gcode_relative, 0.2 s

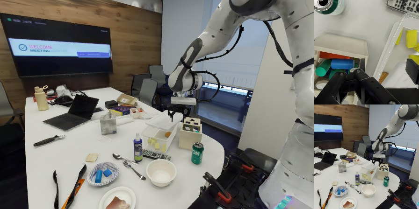R 553 -118 216, 0 2 -100, 70 72 2, 66. Camera 43 505 609, 71 -62 -34, -65 -76 3

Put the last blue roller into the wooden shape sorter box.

G91 G1 X4.3 Y24.8 Z4.3 A-0.2 B-0.2 C0.7 S66.3
